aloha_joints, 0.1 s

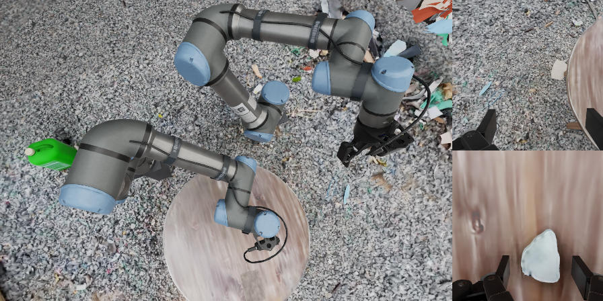R joints -36 -109 -101 -60 90 57, 443 61 21, 0 0 -100, -6 -100 0, 64. L joints -45 -54 -110 -84 71 40, 374 392 336, 48 1 -88, 0 -100 -1, 88. Camera 358 -32 1057, -21 8 -97, 37 93 0
[-0.781, -0.935, -1.925, -1.473, 1.231, 0.706, 1.00, -0.626, -1.899, -1.765, -1.044, 1.573, 0.997, 0.73]

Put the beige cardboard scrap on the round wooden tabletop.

[-0.781, -0.935, -1.925, -1.473, 1.231, 0.706, 1.00, -0.627, -1.872, -1.736, -1.101, 1.573, 0.996, 0.76]
